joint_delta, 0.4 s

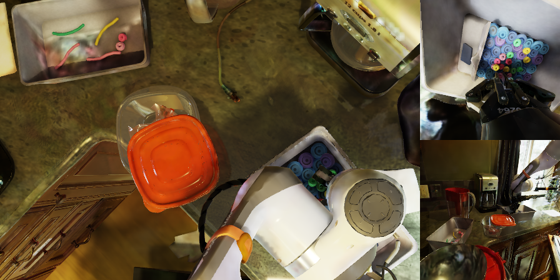R joints -12 10 -23 -131 8 142 -9, 431 -312 31, 1 0 -100, 53 85 1, 16. Camera 468 -213 999, 5 16 -99, 6 -99 -16

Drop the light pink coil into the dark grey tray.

R508464491512465454527484
